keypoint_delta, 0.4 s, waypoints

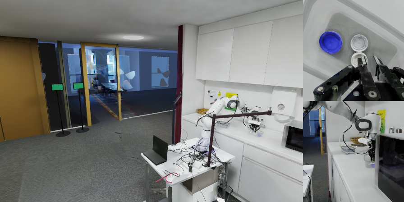R 1333 844 1938, -1 100 0, -67 -1 74, 18. Camera 862, 0 22 98, 100 0 0

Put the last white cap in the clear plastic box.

R495413498526500471473499530
